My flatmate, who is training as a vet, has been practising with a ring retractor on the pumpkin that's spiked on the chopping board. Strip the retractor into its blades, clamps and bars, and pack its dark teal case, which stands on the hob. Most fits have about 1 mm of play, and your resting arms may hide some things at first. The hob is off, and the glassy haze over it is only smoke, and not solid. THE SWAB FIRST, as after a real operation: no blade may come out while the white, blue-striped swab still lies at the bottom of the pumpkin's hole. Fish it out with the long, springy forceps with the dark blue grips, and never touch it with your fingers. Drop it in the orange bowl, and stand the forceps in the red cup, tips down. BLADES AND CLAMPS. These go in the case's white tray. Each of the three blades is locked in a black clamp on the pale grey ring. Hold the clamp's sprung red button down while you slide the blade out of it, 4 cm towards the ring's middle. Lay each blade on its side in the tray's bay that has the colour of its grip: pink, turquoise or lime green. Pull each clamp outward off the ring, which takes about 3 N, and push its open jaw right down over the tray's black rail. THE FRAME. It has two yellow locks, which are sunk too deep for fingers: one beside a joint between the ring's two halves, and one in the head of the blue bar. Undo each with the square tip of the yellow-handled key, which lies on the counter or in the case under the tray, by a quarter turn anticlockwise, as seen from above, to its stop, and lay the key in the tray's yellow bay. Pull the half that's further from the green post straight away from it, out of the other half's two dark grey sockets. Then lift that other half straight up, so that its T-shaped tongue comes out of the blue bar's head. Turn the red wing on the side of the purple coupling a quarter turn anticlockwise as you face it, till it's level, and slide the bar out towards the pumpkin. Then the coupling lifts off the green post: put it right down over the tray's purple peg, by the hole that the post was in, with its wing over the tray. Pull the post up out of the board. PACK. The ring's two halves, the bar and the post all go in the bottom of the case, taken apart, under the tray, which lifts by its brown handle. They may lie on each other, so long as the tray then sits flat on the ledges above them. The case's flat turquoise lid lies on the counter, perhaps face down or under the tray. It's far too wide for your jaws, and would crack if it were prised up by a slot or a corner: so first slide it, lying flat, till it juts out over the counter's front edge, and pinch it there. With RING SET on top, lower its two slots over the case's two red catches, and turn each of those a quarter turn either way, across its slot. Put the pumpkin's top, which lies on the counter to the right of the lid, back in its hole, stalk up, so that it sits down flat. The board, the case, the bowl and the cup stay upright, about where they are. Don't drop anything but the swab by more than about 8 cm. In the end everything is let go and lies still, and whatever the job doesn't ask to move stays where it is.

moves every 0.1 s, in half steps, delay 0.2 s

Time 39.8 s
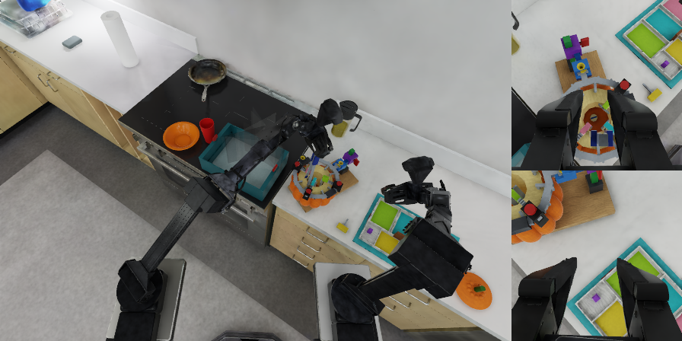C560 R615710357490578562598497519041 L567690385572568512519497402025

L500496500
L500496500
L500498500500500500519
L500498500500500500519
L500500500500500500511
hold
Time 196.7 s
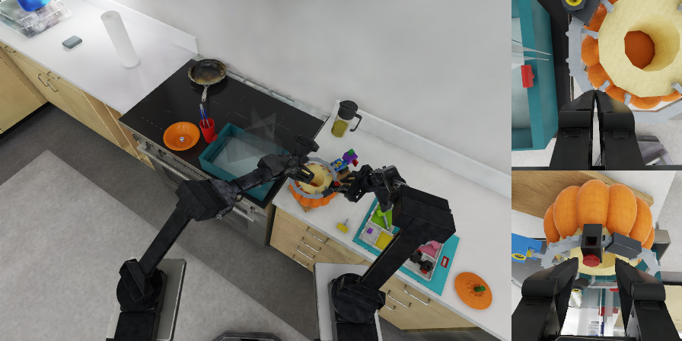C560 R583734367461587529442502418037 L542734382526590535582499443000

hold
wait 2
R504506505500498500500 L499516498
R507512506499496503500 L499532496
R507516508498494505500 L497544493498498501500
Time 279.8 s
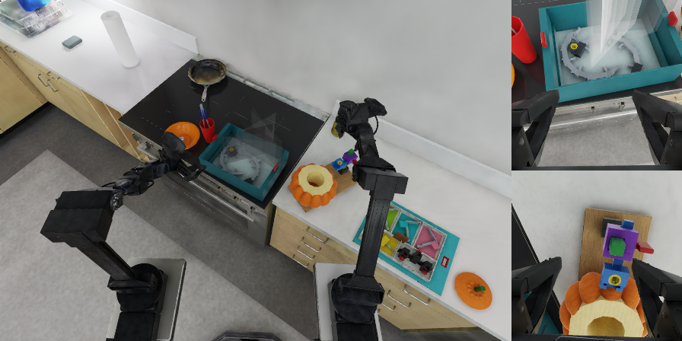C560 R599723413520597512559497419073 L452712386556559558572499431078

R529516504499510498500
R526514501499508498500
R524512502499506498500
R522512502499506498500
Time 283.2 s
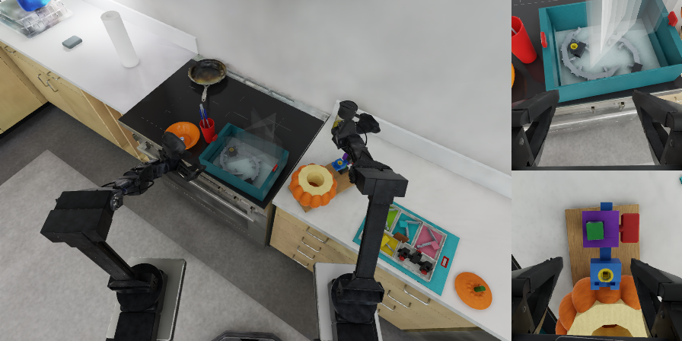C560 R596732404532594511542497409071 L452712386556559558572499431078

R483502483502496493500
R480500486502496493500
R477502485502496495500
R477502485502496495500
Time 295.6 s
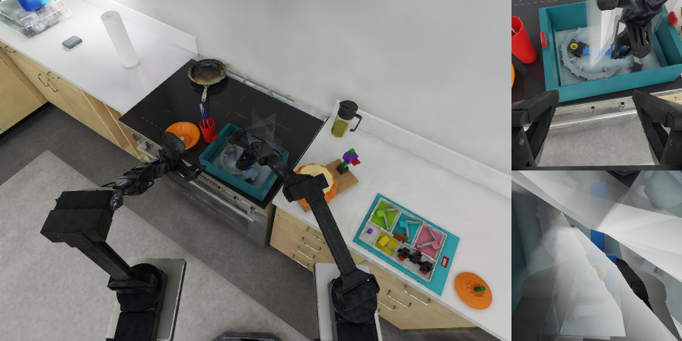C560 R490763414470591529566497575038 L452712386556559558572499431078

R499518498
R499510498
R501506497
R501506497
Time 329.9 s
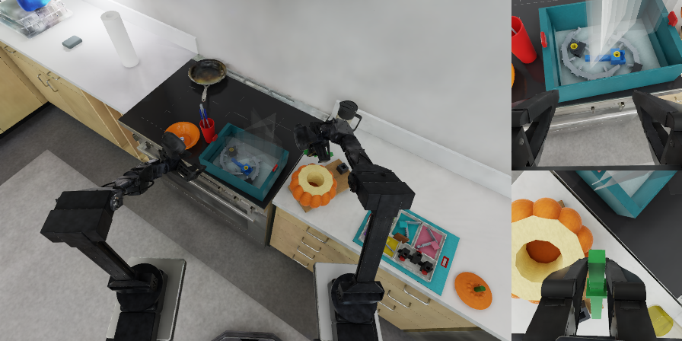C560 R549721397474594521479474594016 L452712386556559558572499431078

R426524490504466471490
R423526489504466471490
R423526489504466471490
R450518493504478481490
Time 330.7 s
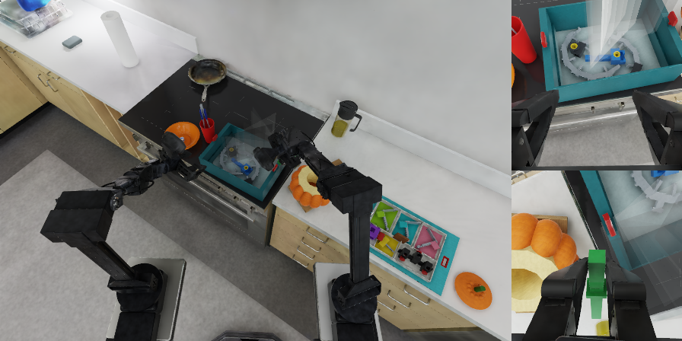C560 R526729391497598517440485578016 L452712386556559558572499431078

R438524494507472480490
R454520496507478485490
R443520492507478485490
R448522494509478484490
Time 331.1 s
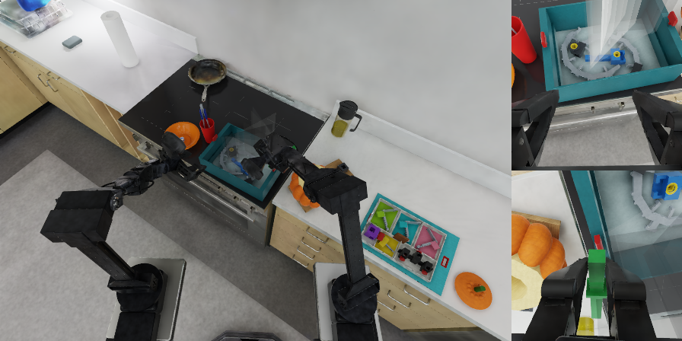C560 R517734389505598520427490568016 L452712386556559558572499431078

R451522495509478484490
R457524495508482488490
R470524501505488492490
R479522502504490494490
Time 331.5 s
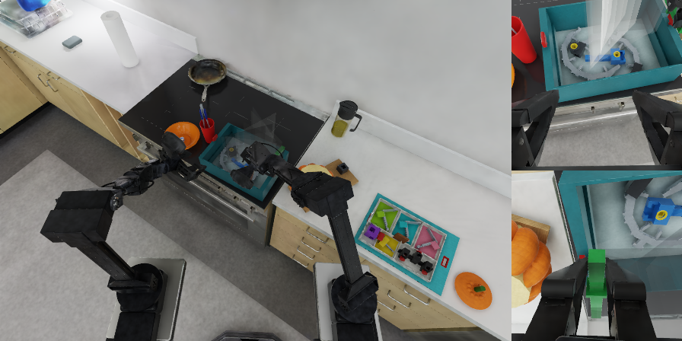C560 R509738387512596524419495558016 L452712386556559558572499431078

R484518504505492496490
R484514502505494496490
R484512502505494496490
R485512499503494497490
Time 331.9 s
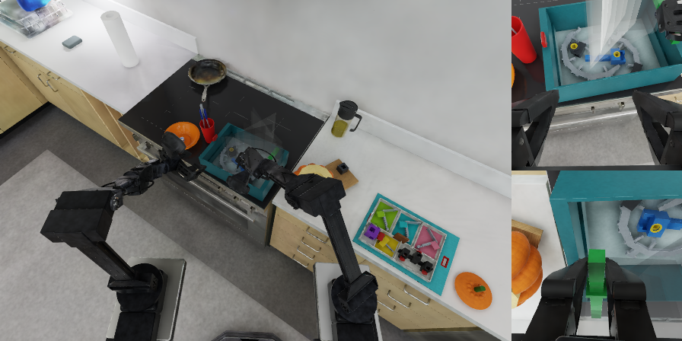C560 R506742387514596526416497555016 L452712386556559558572499431078

R485510501504494499490
R485510501504494499490
R490506502
R492502501
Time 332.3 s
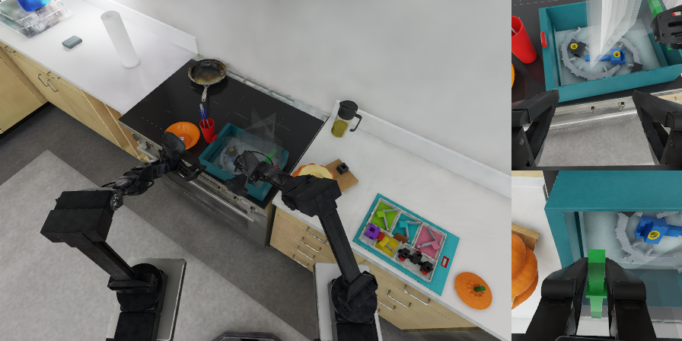C560 R504745386515595528415499552016 L452712386556559558572499431078

R494500502
R495498504
R494498502
R494498502
R496498500
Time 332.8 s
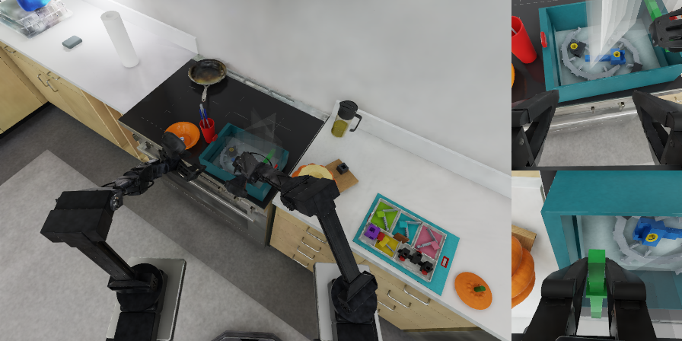C560 R504746387515595528414499551016 L452712386556559558572499431078

hold
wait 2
R500528500
R498556501504500499490
R499570498
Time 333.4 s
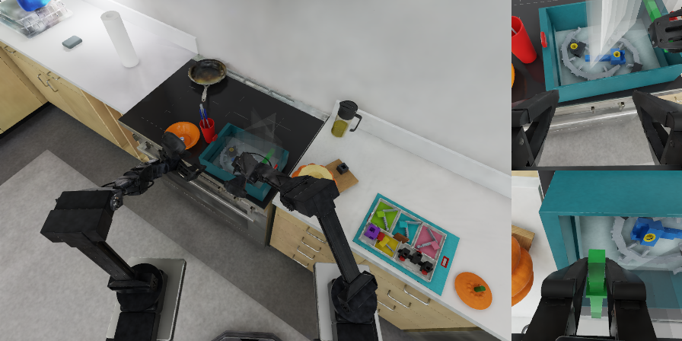C560 R503747387515594529414498551016 L452712386556559558572499431078

R499570498
R500548496
R501540497
R500538500
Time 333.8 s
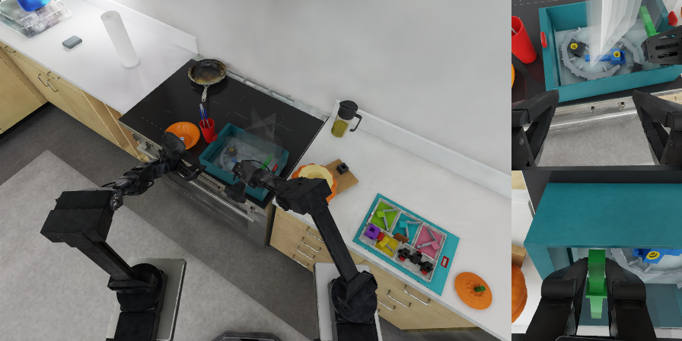C560 R503756387515594531414498551016 L452712386556559558572499431078

R500538500
R501528497
R501530491
R498532488
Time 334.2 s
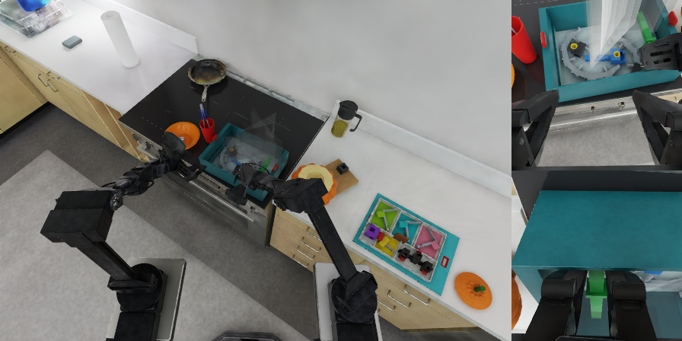C560 R503762388516593532414497550016 L452712386556559558572499431078

R497536486
R495538481
R493538477
R490540474494498500490
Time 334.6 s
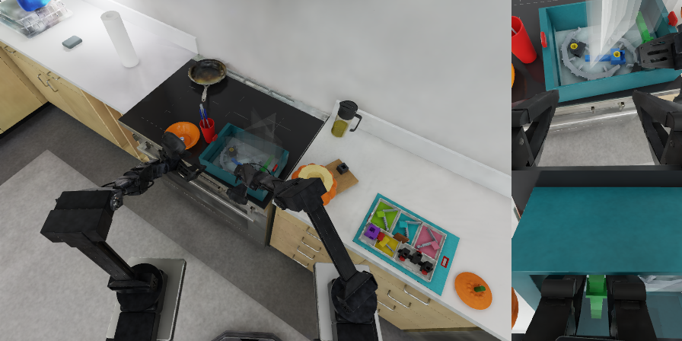C560 R504764390515593533414496551016 L452712386556559558572499431078

R489542470494498500490
R488538468493496498490
R485532465493498498490
R480518469494496500490
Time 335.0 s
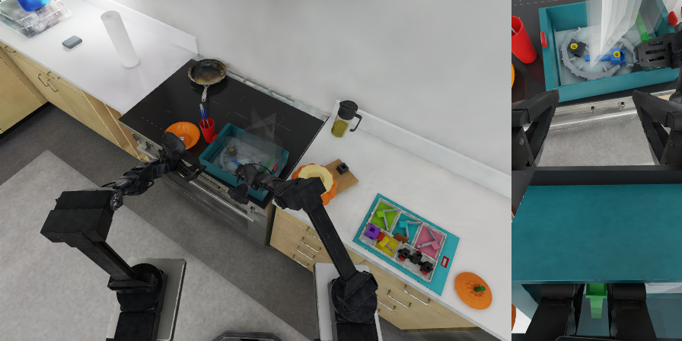C560 R505766391515593534414495551016 L452712386556559558572499431078

R480516469496496500490
R478514470496496500490
R480514471495496498490
R480514471495496498490
R479514472496494500490
R479514472496496500490
R479514472496496500490
R480514471496496500490
R479514472496496500490
R480514471496496500490
R480514471496496500514
R480514471496496500508
R480512471496496500506
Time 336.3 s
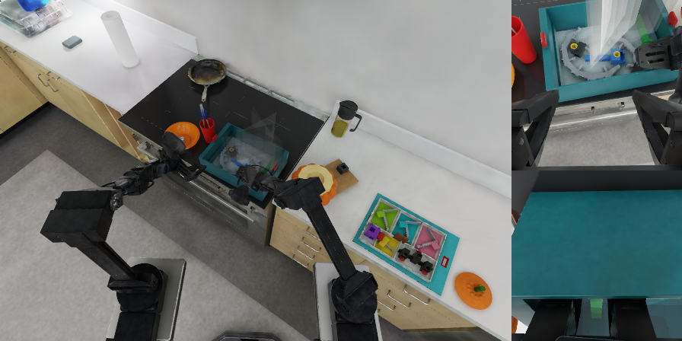C560 R506769391515593533415496552016 L452712386556559558572499431078

R482514468493496498500
R483512472495496498500
R483512472495496498500
R483464472495496498500
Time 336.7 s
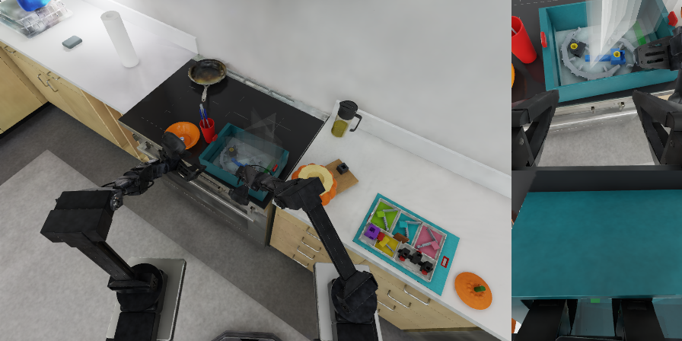C560 R505769391515593533415495552023 L452712386556559558572499431078

R483416472495496498500
R481374473
R484356485
R540374491494506502500
R594398488488516502500
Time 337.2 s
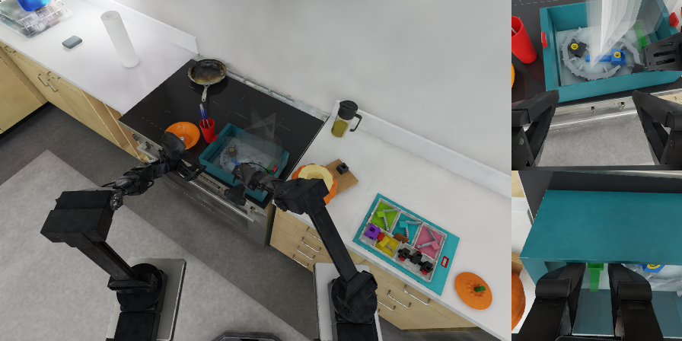C560 R501757385515594530413498549022 L452712386556559558572499431078

R617432486484520502500
R615452486486520503500
R609466482486518503500
R579474489492514501500
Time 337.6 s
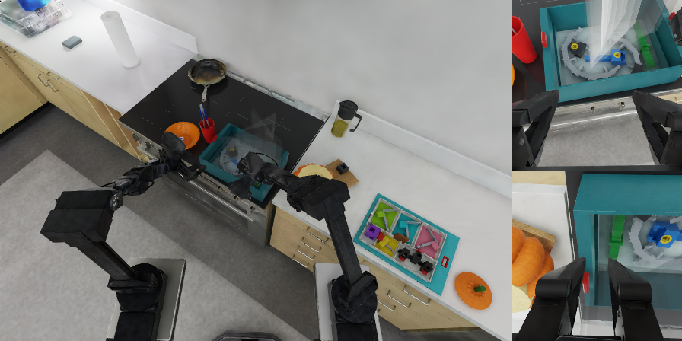C560 R510742380515596522416501554022 L452712386556559558572499431078

R577478490493516503500
R586480484489518504500
R599476479487520505500
R584480490493516503500
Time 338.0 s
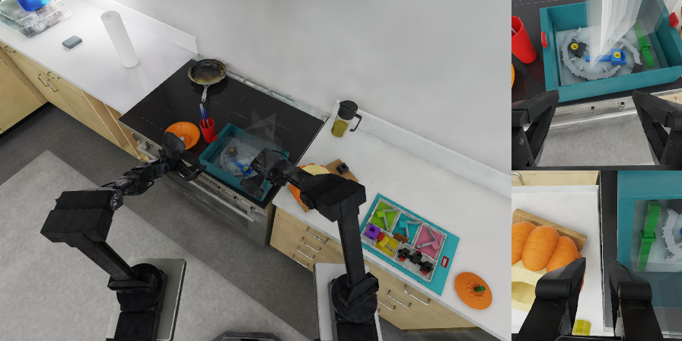C560 R520739376515598515419504559022 L452712386556559558572499431078

R583482488493518503505
R587484480489520506505
R598484476488522507500
R584488485491520505500
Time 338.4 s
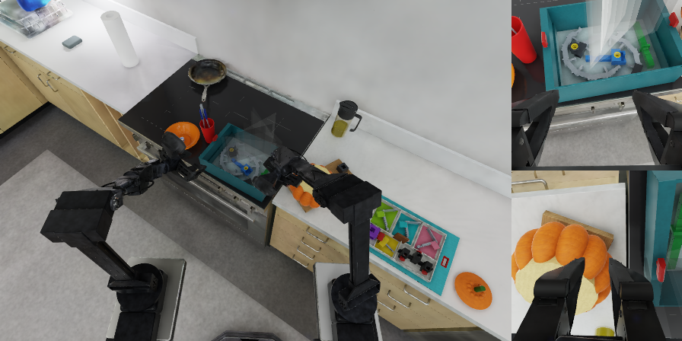C560 R531736371513599506425506565025 L452712386556559558572499431078

R581488482493520505500
R584488474492522507500
R596490472490526508500
R583492481491522505500
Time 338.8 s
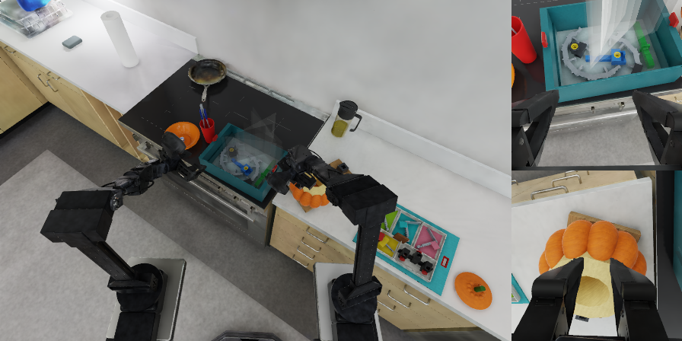C560 R541735368510599499431508572026 L452712386556559558572499431078

R581494478492524507500
R584494472493526509500
R597494467491530510500
R603496467491534510505
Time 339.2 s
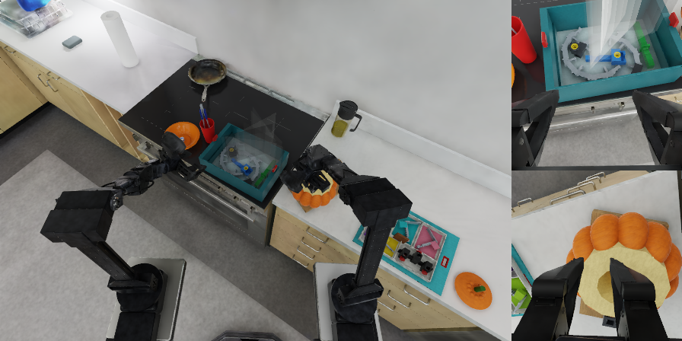C560 R553734363504600492440509579026 L452712386556559558572499431078

R600498464492534512505
R590498468493532511500
R592500465493532511500
R591502463494534513500
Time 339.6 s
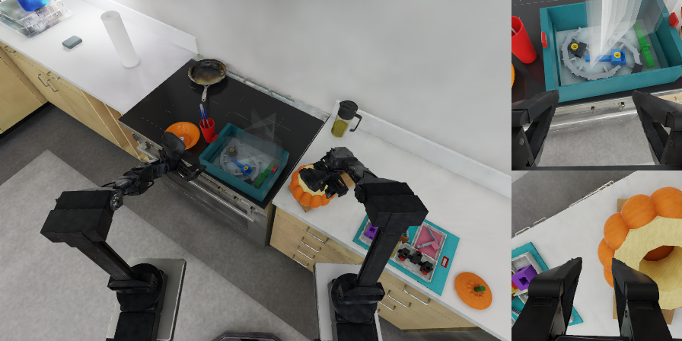C560 R566733358496599487454509588030 L452712386556559558572499431078

R583504466493532511500
R585506464496534512500
R586506463497536514500
R578508464496532512500
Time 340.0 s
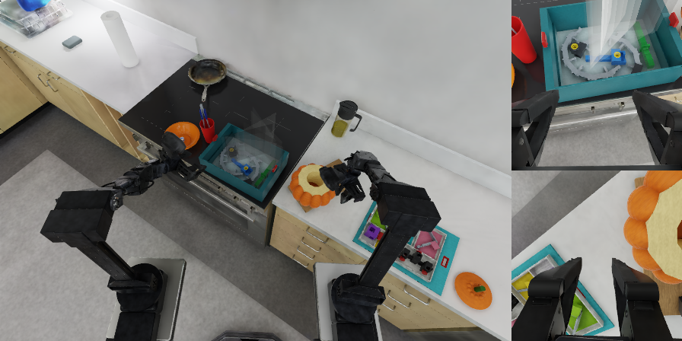C560 R579733354486598486469510595030 L452712386556559558572499431078

R580510463496534512500
R581514461497534514500
R574514463498530511500
R579516459498534511505
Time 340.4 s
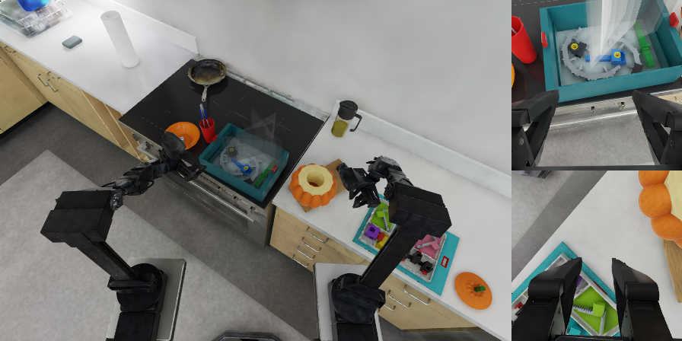C560 R590734351477597488486509599030 L452712386556559558572499431078

R579516459499536515505
R575514465501532513500
R580512468504532511500
R583514466504534511500
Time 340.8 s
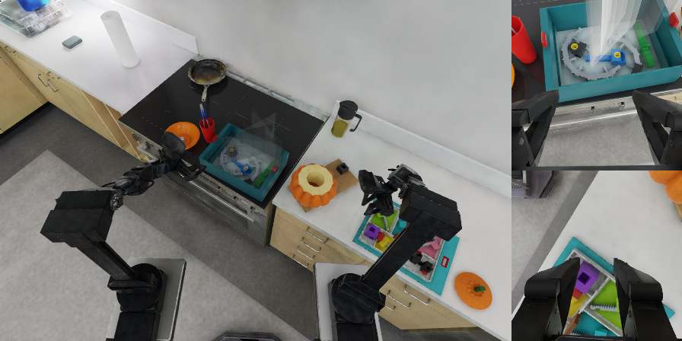C560 R601736346468594493503509600034 L452712386556559558572499431078

R578514468504532511500
R585516465506534511500
R587518465508534510500
R583518464508532510500
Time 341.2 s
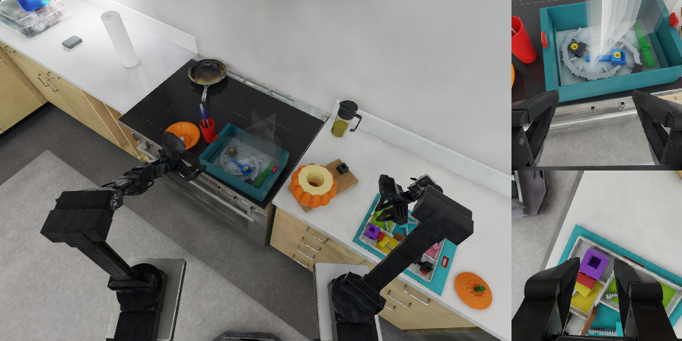C560 R612738342461592501520508598034 L452712386556559558572499431078

R586518463509532507500
R586520461511532507500
R588520460511532507500
R591524457511532507505
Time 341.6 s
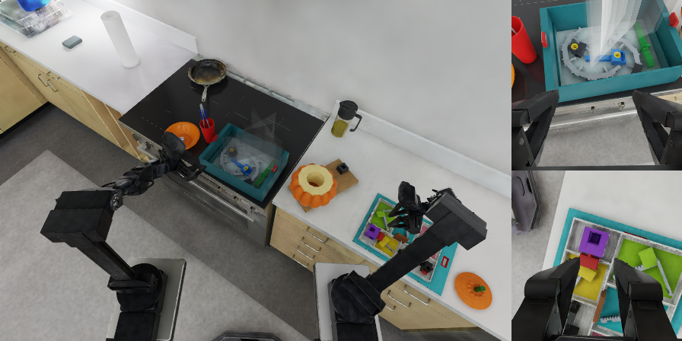C560 R624741338457589512535505593034 L452712386556559558572499431078

R589526458513530506505
R585524459513528506500
R570518465511524502500
R548524473507516502500
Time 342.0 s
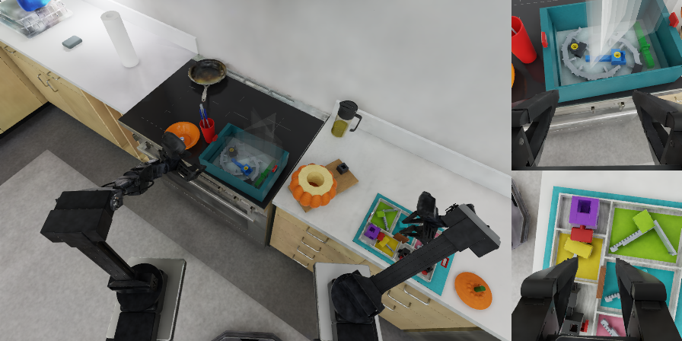C560 R636745333456586525550501587038 L452712386556559558572499431078

R532530482504510500500
R525534486504508499500
R522528485504508499500
R522522485504508499500
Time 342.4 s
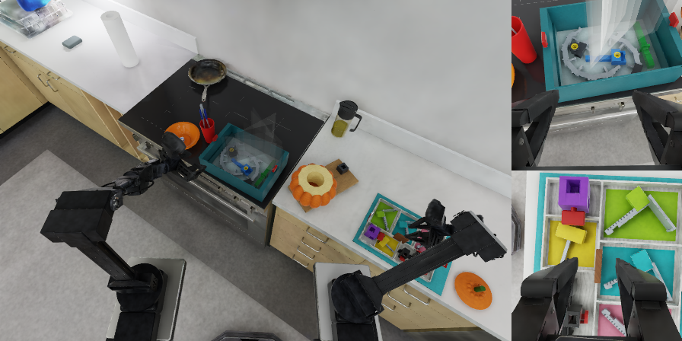C560 R642750332456584531556499583038 L452712386556559558572499431078

R521518483501508497500
R523516483501508497500
R523516481502506499500
R523516483502506499500
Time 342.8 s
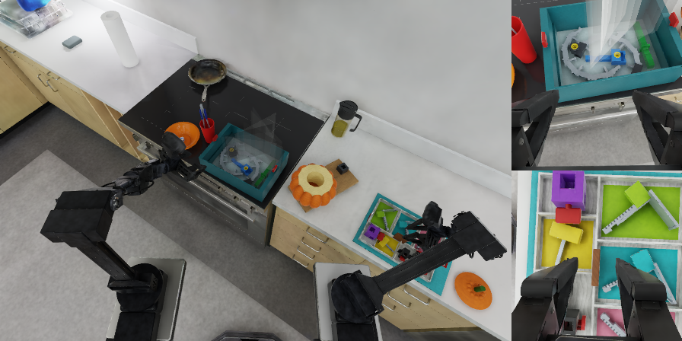C560 R642754332457584532557498582038 L452712386556559558572499431078

R521512481502506499500
R521506481501506497500
R521502481501506497500
R521500481501506497500
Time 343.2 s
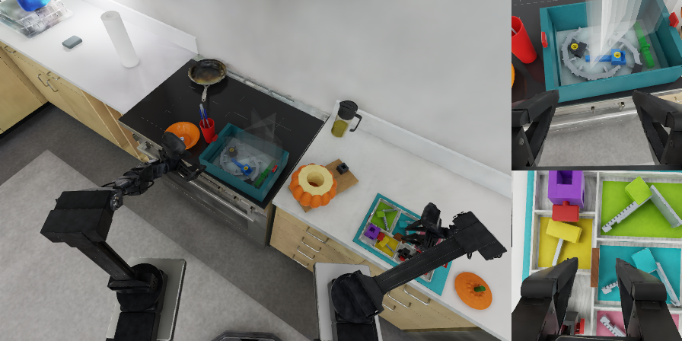C560 R642757332456584532557498582038 L452712386556559558572499431078

R518500480502506499500
R518500480502506499500
R515500484
R510498492
